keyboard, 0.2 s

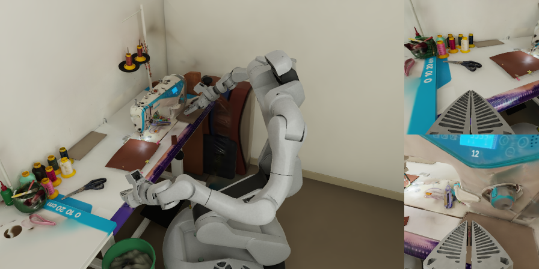R -96 1004 1708, -73 67 11, 14 0 99, 7. L -329 962 967, -62 56 55, 67 0 75, 0. Base. Camera 1057, 0 56 83, 100 0 0

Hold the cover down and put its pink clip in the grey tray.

R> d4 w11 x7
